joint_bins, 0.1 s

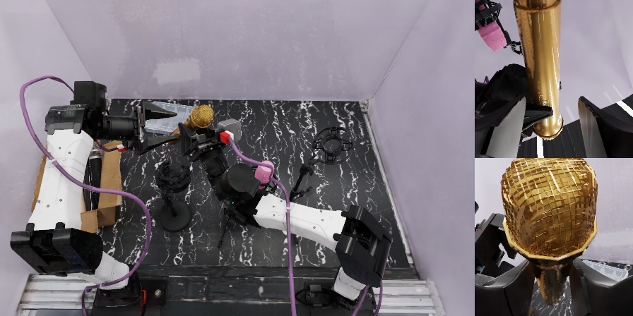R joints 61 100 73 54 31 6, 329 117 385, 82 42 38, 54 -78 -32, 34. L joints 4 92 102 -73 60 -96, 334 163 368, 29 -84 -45, 92 12 37, 55. Camera -82 4 899, 53 0 -85, 1 -100 1

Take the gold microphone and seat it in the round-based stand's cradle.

128 128 129 127 127 128 0 135 129 130 119 125 139 160
